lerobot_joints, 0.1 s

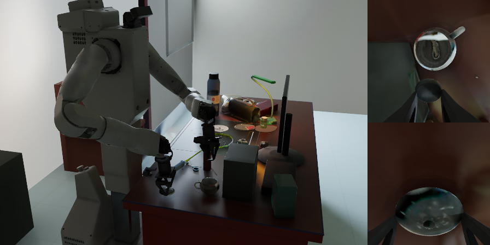R joints -46 -68 90 114 64 31 51, 383 -272 33, 11 1 -99, -11 99 0, 73. L joints 41 18 -63 -92 -35 44 72, 543 -125 154, 19 -29 -94, -94 21 -26, 27. Camera 963 -1655 905, -32 88 -34, 94 34 0
{"right_j1.pos": -45.8, "right_j2.pos": -67.5, "right_j3.pos": 89.8, "right_j4.pos": 113.8, "right_j5.pos": 63.7, "right_j6.pos": 30.7, "right_j7.pos": 51.0, "right_grip.pos": 81, "left_j1.pos": 41.3, "left_j2.pos": 17.7, "left_j3.pos": -62.8, "left_j4.pos": -92.4, "left_j5.pos": -34.7, "left_j6.pos": 44.4, "left_j7.pos": 71.7, "left_grip.pos": 30}

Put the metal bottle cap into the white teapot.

{"right_j1.pos": -45.8, "right_j2.pos": -67.5, "right_j3.pos": 89.8, "right_j4.pos": 113.8, "right_j5.pos": 63.7, "right_j6.pos": 30.7, "right_j7.pos": 51.0, "right_grip.pos": 77, "left_j1.pos": 38.4, "left_j2.pos": 13.7, "left_j3.pos": -61.1, "left_j4.pos": -88.2, "left_j5.pos": -36.1, "left_j6.pos": 43.3, "left_j7.pos": 68.6, "left_grip.pos": 25}
